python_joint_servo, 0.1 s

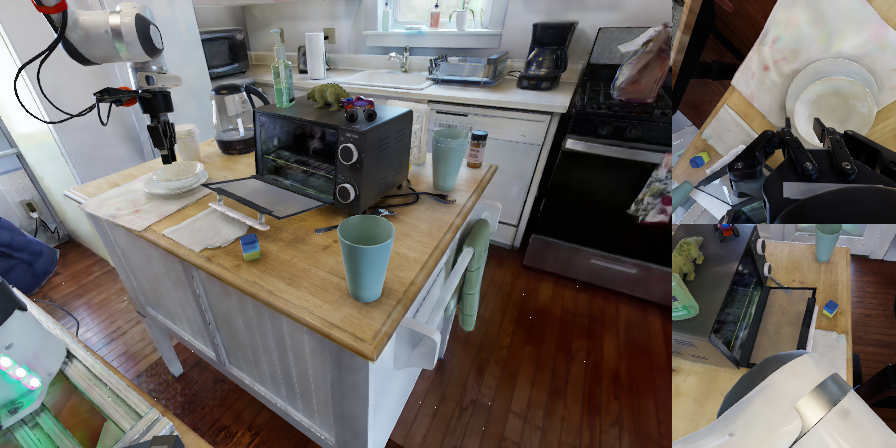R joints -3 28 36 -110 -21 118 92, 487 270 98, -18 -15 -97, 72 65 -24, 40. Camera 12 -551 413, 71 46 -54, 52 -85 -4
arm.servo_j([-0.056, 0.493, 0.629, -1.926, -0.359, 2.063, 1.605])
arm.gripper.move(0.040)

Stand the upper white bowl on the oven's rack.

arm.servo_j([-0.050, 0.513, 0.617, -1.943, -0.376, 2.100, 1.617])
